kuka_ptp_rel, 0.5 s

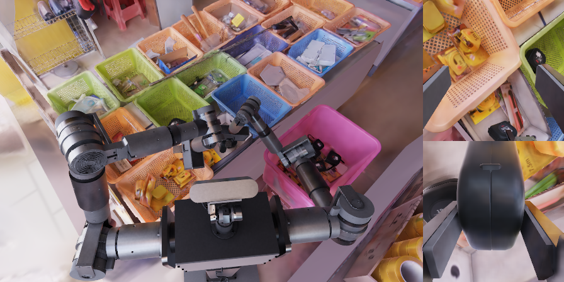R joints 162 -94 -122 -81 42 122 -126, 478 -65 118, 24 19 -95, 3 98 20, 35. L joints -74 103 30 -91 39 -84 12, 321 125 337, 38 40 -84, 90 4 43, 57. Camera -150 36 1176, 51 -3 -86, -9 -100 -2

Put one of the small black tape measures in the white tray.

R: PTP_REL {A1 -0.13, A2 -4.44, A3 -5.38, A4 4.57, A5 -5.39, A6 -0.05, A7 1.57}
R: GRIP(0.0)
L: GRIP(56.5)
